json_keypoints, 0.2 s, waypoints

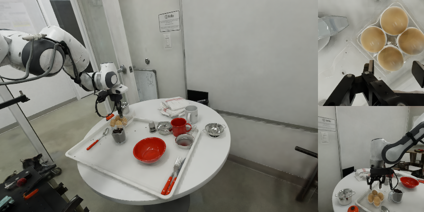R 696 211 95, -2 1 -100, 62 79 -1, 58. Camera 139 -559 585, 70 55 -46, 56 -82 -14
{"arm": {"points": [698.4, 210.5, 214.6, 672.1, 180.6, 94.9, 720.6, 242.1, 94.4]}}

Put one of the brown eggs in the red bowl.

{"arm": {"points": [702.9, 209.4, 213.1, 677.8, 179.3, 93.2, 727.6, 238.9, 93.0]}}
